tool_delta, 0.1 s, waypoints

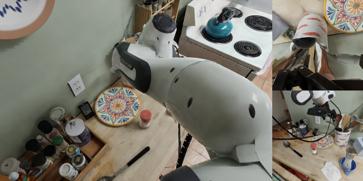R 3 569 564, -21 89 41, -81 8 -58, 88. Camera 866, 0 81 59, 100 0 0

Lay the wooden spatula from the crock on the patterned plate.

R458451534502484507500
